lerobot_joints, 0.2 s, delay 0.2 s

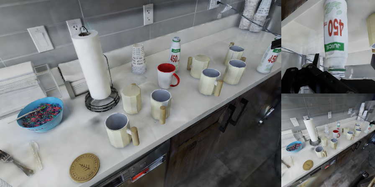R joints -41 2 -5 -148 -11 202 7, 457 -421 170, 59 -52 -62, 65 76 0, 88. Camera 187 505 521, 67 -36 -65, -51 -86 -5
{"j1.pos": -41.1, "j2.pos": 2.2, "j3.pos": -4.8, "j4.pos": -148.0, "j5.pos": -11.2, "j6.pos": 202.4, "j7.pos": 7.3, "grip.pos": 100}

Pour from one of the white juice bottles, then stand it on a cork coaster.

{"j1.pos": -40.3, "j2.pos": 15.8, "j3.pos": -5.2, "j4.pos": -136.6, "j5.pos": -8.4, "j6.pos": 204.4, "j7.pos": 6.8, "grip.pos": 100}
